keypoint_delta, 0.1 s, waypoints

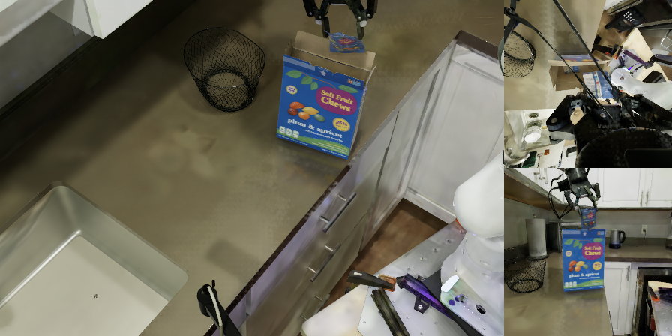R 173 886 948, 17 94 -30, 90 -27 -33, 63. Camera 1202, 0 81 58, 100 0 0

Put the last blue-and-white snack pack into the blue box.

R499563493530491496466512519
